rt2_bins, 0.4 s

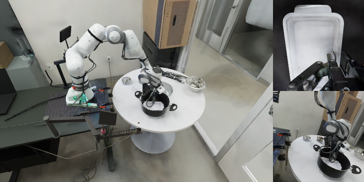R 571 -101 41, -1 0 -100, 26 97 0, 12. Camera 214 -983 1022, 17 72 -67, 97 -22 0

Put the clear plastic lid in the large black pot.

0 128 128 124 128 128 128 254
